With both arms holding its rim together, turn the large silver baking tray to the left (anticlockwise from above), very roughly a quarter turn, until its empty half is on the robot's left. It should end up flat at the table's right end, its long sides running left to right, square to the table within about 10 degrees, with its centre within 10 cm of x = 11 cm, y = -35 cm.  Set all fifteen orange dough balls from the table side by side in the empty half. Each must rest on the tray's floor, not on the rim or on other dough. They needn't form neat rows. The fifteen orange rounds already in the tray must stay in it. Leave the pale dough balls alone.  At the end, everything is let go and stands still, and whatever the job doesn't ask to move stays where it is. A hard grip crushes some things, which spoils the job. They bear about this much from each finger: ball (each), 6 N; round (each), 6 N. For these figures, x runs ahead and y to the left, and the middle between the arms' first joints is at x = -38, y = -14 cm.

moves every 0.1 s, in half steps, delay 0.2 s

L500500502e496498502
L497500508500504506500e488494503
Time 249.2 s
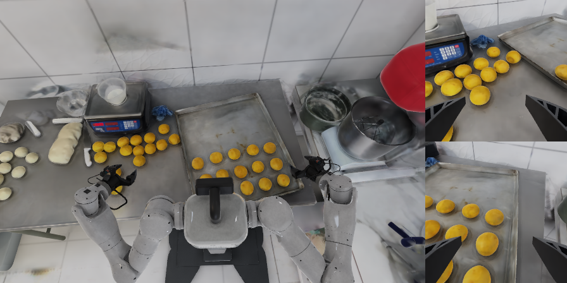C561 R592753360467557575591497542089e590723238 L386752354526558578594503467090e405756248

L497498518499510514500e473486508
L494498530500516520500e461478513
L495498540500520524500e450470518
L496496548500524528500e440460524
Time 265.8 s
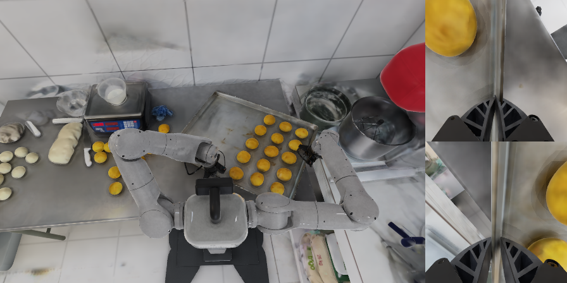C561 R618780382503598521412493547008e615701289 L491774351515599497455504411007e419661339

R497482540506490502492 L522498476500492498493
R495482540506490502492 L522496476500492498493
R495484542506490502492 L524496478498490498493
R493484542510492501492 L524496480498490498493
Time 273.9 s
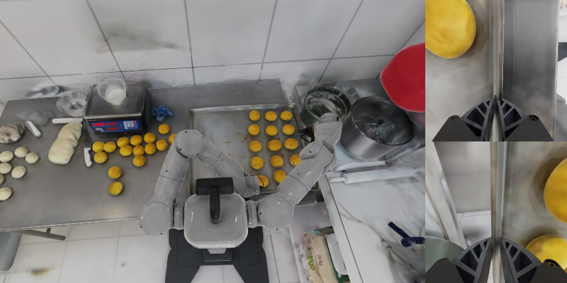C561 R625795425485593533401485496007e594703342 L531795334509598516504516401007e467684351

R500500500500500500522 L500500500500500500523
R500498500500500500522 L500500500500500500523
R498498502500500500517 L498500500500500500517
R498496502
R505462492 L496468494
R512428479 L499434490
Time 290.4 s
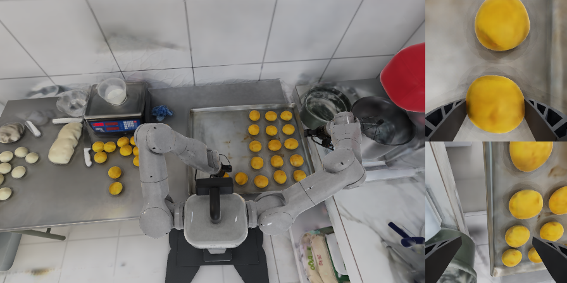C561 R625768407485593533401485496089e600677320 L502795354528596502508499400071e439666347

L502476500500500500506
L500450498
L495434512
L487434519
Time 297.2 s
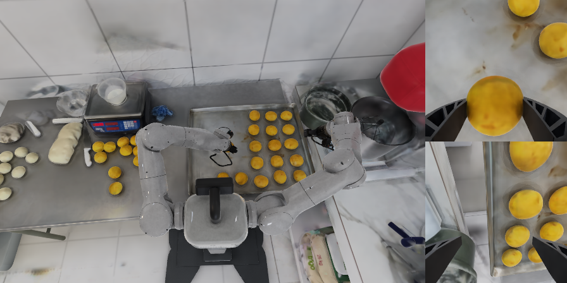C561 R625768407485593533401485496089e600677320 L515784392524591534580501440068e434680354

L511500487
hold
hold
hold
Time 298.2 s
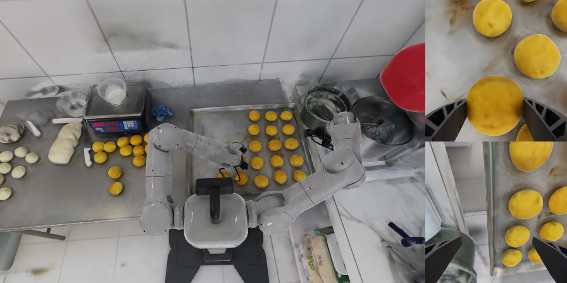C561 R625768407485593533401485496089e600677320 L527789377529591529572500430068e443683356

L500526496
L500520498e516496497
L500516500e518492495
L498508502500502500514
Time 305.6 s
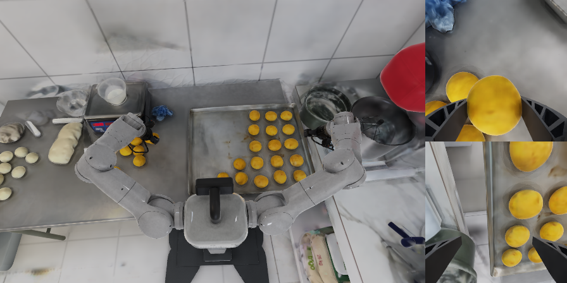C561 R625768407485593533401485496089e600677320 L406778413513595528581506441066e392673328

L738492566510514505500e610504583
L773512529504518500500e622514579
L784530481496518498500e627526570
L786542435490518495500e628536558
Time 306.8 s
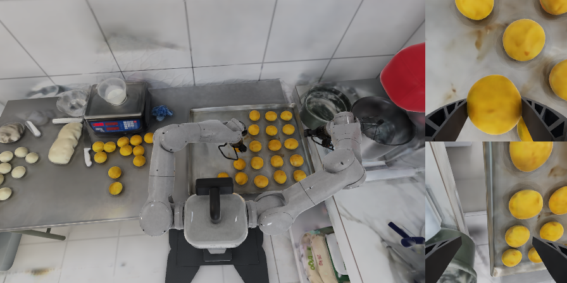C561 R625768407485593533401485496089e600677320 L525785398521596518565500424066e448684356

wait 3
L502512502
L502524502
L500530500
L502528500e518502497
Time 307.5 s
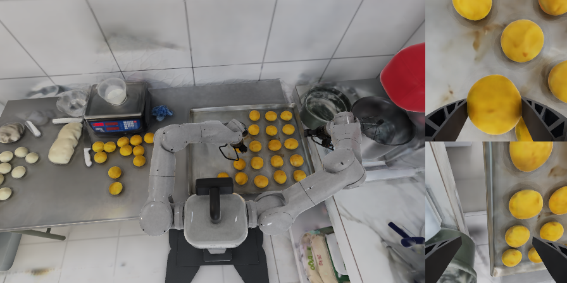C561 R625768407485593533401485496089e600677320 L526787398522596518565500424066e449685356

L500528500e520500498
L498528502
L498522504
L500520500
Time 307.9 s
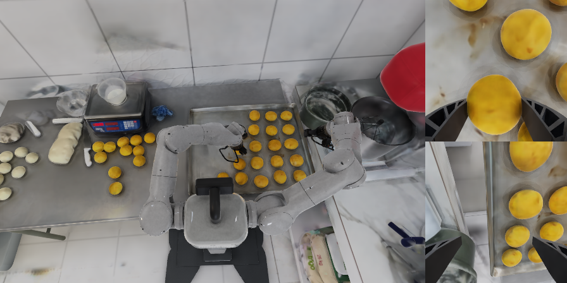C561 R625768407485593533401485496089e600677320 L526792398522596518565500424066e452687356

L500516500
L500510500500502500516
L498504500500502500516e510492495
L498476500500500500510e507472490
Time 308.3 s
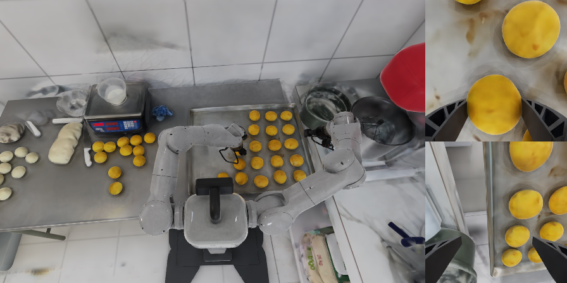C561 R625768407485593533401485496089e600677320 L526796398522596518564500424069e453688356

L498446502
L490432503
L478432502
L482458503
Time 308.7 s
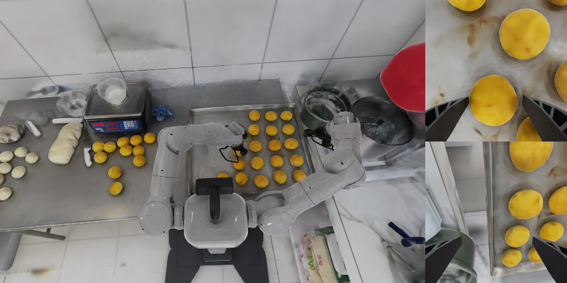C561 R625768407485593533401485496089e600677320 L526790398522596517564499423082e453684355

L494484504
hold
hold
hold
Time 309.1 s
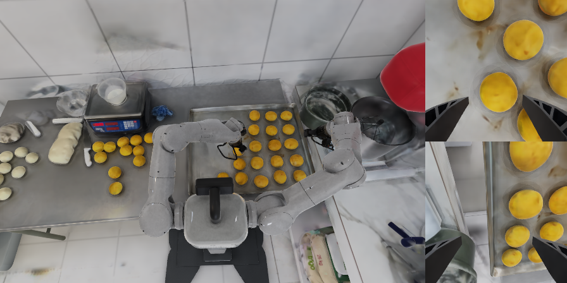C561 R625768407485593533401485496089e600677320 L524783398522596518564500423082e450678353

hold
L485498507500498502500e494496500
L450496530504492504500e482488497
L397492560507482509500e465476491
L345486583511472511500e447464486
L303476591513462511500e432456477
L263468586513454513500e418452468
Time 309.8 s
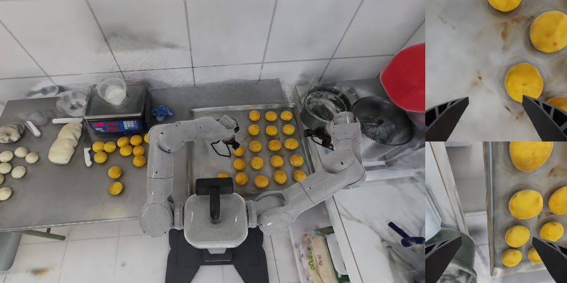C561 R625768407485593533401485496089e600677320 L510783406516596522570505429082e445675352

L236460568513450511500e409450457
L220460539512446507500e402452446
L219464503510442503500e399456436
L232476468506440498500e399466428
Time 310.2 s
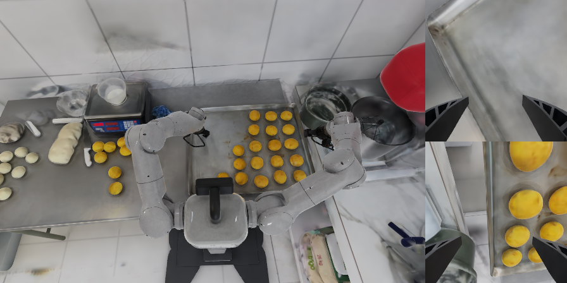C561 R625768407485593533401485496089e600677320 L461777420499595533588516456082e428666345

L256490433504440494500e402476422
L290506410503442490500e406486419
L331522395499448484500e416498421
L372534394499454482500e425506428
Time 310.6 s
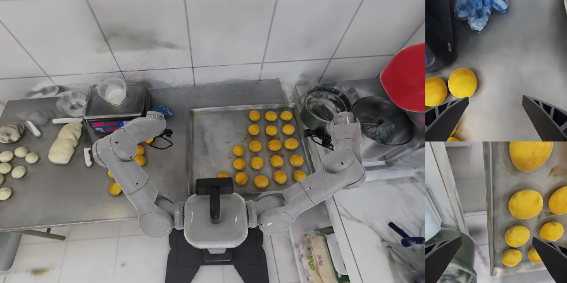C561 R625768407485593533401485496089e600677320 L403775409486594532599515502082e407660329

L409540399499460482500e439512435
L442540413497468484500e452514446
L467532435499478488500e465512461
L485518463501486492500e480508476
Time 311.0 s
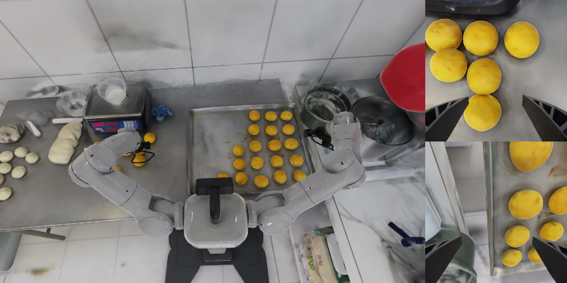C561 R625768407485593533401485496089e600677320 L384782391488595527596504527082e395661318

L495506486500494496500e491504489
hold
hold
hold
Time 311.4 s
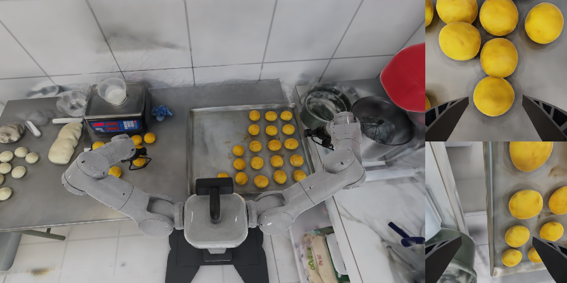C561 R625768407485593533401485496089e600677320 L381785384491596526594499535082e391663314

hold
L498526502e495514514
L498572504e485540537
L502588494e483550543
L503554488e490530523
L500516494
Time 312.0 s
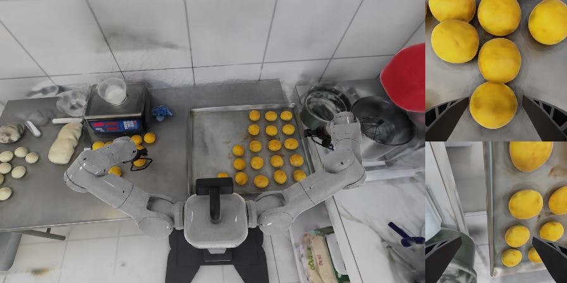C561 R625768407485593533401485496089e600677320 L380793385490596527593500535082e389666317

hold
hold
hold
L502502498500500500485
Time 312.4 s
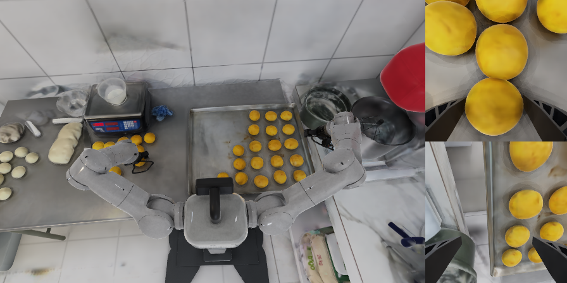C561 R625768407485593533401485496089e600677320 L381797384490596526593500536082e388670319

L502500498500500500485
L502500498500500500491
hold
hold
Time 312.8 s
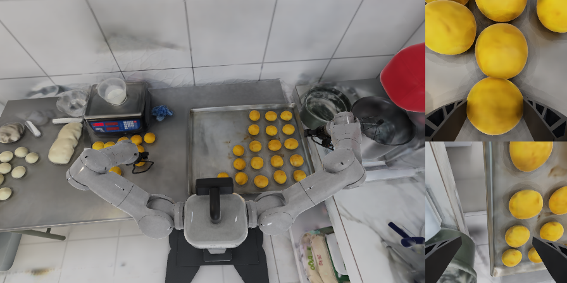C561 R625768407485593533401485496089e600677320 L381797384490596526593500536068e388669319

hold
L500474500500500500495
L498448500500500500495
L507426511
L517418513502500502507
L511446511
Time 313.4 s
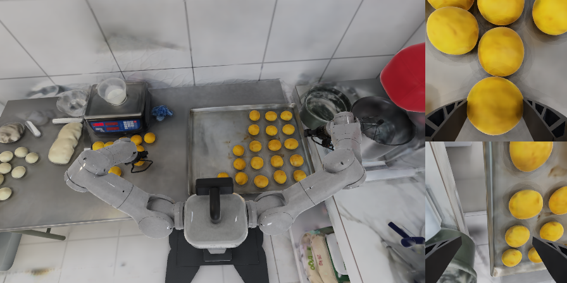C561 R625768407485593533401485496089e600677320 L381791383491596525593499536067e389666316

L502478506
hold
hold
hold
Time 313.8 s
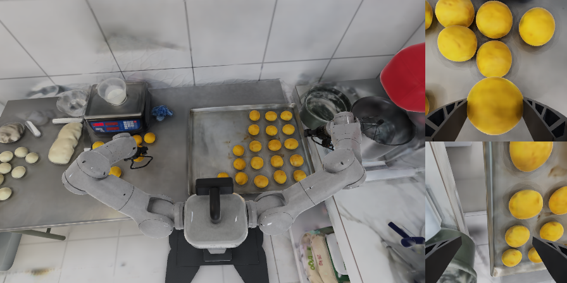C561 R625768407485593533401485496089e600677320 L383783385490596526593500536067e392661313

L497492510500502502500e506498506
L495478538501508510500e520492522
L498458578503516518500e541488545
L518442614502524524500e561488567
L557436643504530528500e582494584
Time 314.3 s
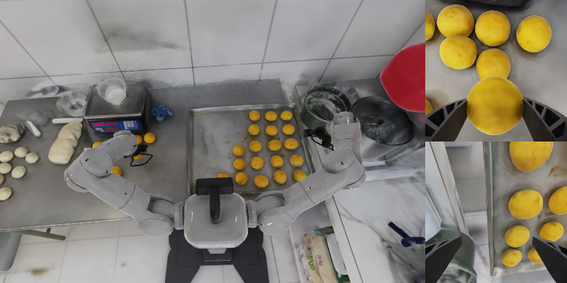C561 R625768407485593533401485496089e600677320 L383778392486595527595506530067e398660318

L614446661504540526500e601504598
L680468662502548522500e616522605
L746496645499552514500e627542604
L805530609496554504500e633562594
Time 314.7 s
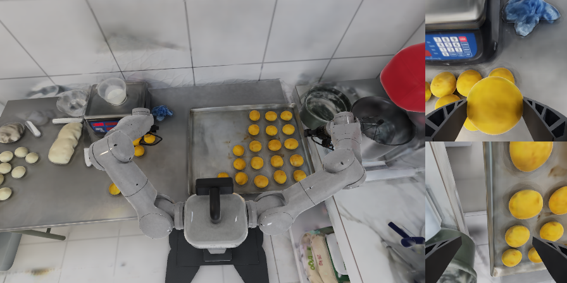C561 R625768407485593533401485496089e600677320 L398767419477591534597521509067e412660332

L695532551496532500500e580544554
L711546516492532493500e581552544
L779556497489540489500e605570546
L720548482491530489500e580552530
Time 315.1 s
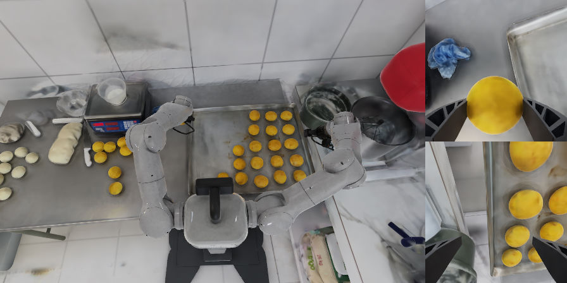C561 R625768407485593533401485496089e600677320 L449770439486591538595524478067e436670349

L696552457489526487500e571554519
L729546441485528483500e581566516
L756554405480532478500e589572511
L683542416483522483500e564554503
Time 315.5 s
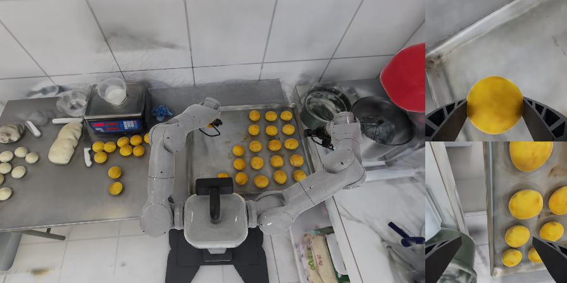C561 R625768407485593533401485496089e600677320 L492778433501594533590514458067e449679354

L606524446491512489500e538532499
L542510477496504496500e514512499
L508502497
hold
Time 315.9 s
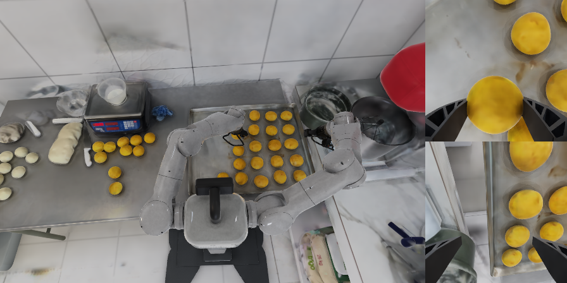C561 R625768407485593533401485496089e600677320 L524785419515596523584500445067e462689355

hold
hold
L502512500
L502524500
L502532498500500498500
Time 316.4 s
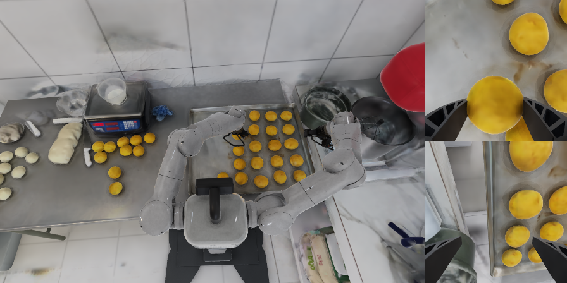C561 R625768407485593533401485496089e600677320 L525785419515596523584500445067e462690355

L500530500
L498530500e493526508
L500530502e493528508
L502526500
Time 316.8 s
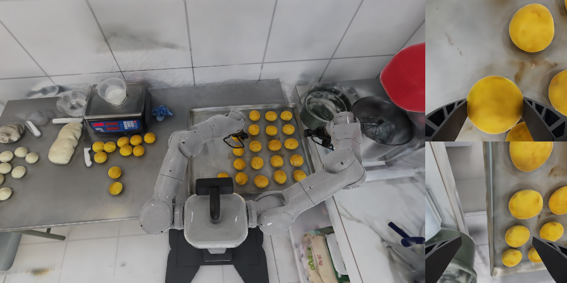C561 R625768407485593533401485496089e600677320 L525791419515596523584500445067e463693355

L498520500
L500514502
L498510502500500500515
L500504502500500500515
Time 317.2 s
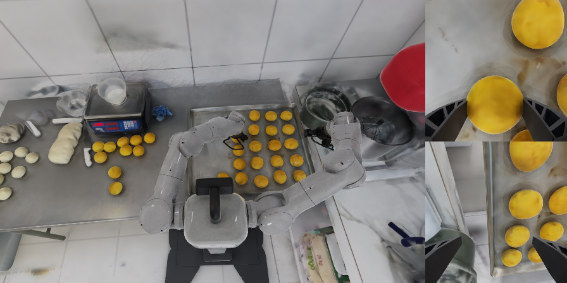C561 R625768407485593533401485496089e600677320 L525795419516596523584499446067e462697356

L500476500500500500509
L500450498
L490432505
L477432506
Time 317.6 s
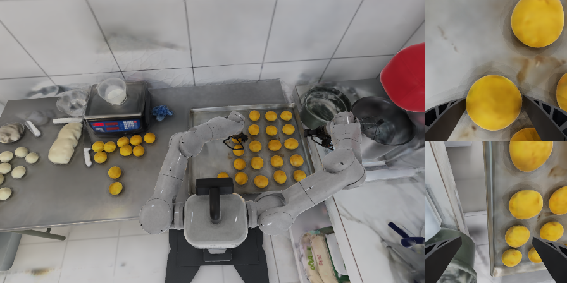C561 R625768407485593533401485496089e600677320 L525793419516596522584499445081e462696356

L481458507
L494484506
hold
hold
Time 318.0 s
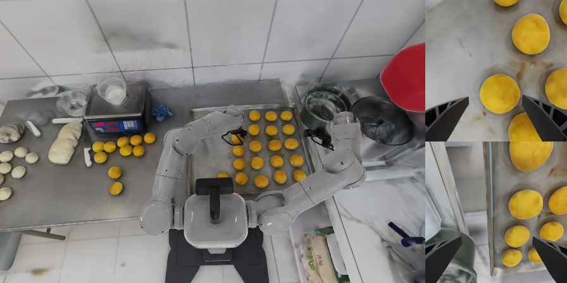C561 R625768407485593533401485496089e600677320 L523783420516596523584499446081e458689355

hold
L491498507502498500500e494496502
L465494533506496498500e482492503
L426488571514492497500e464486505
L384480604520488496500e445482506
L351476615522488496500e430478503
